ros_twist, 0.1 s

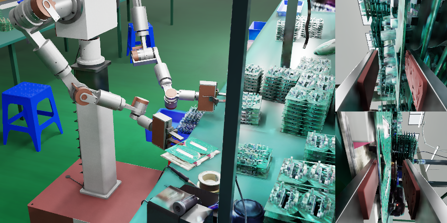R 534 -178 31, 91 -40 -6, 5 -2 100, 22. L 657 219 100, 95 30 -5, -5 0 -100, 25. Base. Camera 1070 -1701 918, -33 85 -42, 93 36 0

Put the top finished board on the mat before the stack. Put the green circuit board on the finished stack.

right_twist: {linear: {x: 0.017, y: -0.010, z: -0.004}, angular: {x: 0.00, y: 0.00, z: 0.00}}
right_gripper: {position: 0.017}
left_twist: {linear: {x: 0.017, y: 0.005, z: 0.000}, angular: {x: 0.00, y: 0.00, z: 0.00}}
left_gripper: {position: 0.019}
cmd_vel: {linear: {x: 0.000, y: 0.000}, angular: {z: 0.00}}
